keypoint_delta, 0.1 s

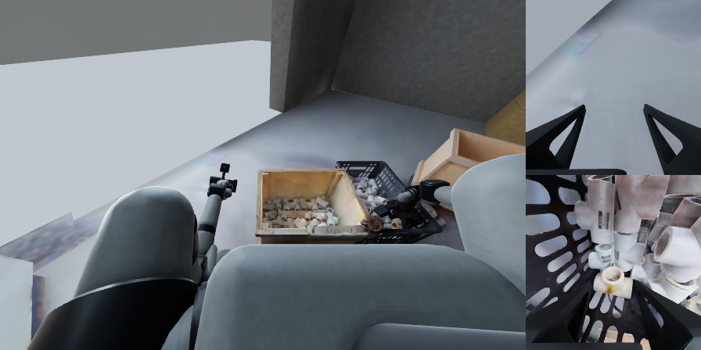R 599 621 294, 19 94 -29, -1 30 95, 69. L -212 618 530, -11 65 75, 98 20 -3, 89. Base. Camera 740, 0 72 69, 100 0 0

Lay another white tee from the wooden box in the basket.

R496484504497506521498493476 L500500500 B500500500
